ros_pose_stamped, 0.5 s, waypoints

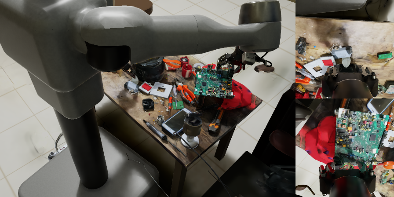R 608 -262 130, 16 32 -93, -56 81 18, 74. L 366 92 71, 43 -5 -90, 9 100 -1, 50. Camera -325 -591 947, 52 44 -73, 64 -77 0
right_pose: {position: {x: 0.6081, y: -0.2617, z: 0.1301}, orientation: {x: -0.279, y: 0.943, z: 0.134, w: 0.124}}
right_gripper: {position: 0.0742}
left_pose: {position: {x: 0.3662, y: 0.0919, z: 0.0711}, orientation: {x: 0.041, y: 0.974, z: -0.015, w: 0.222}}
left_gripper: {position: 0.0499}

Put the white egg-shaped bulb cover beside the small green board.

right_pose: {position: {x: 0.6081, y: -0.2614, z: 0.1301}, orientation: {x: -0.280, y: 0.943, z: 0.134, w: 0.124}}
right_gripper: {position: 0.0332}
left_pose: {position: {x: 0.3913, y: 0.0889, z: 0.0204}, orientation: {x: 0.038, y: 0.975, z: -0.009, w: 0.217}}
left_gripper: {position: 0.0368}
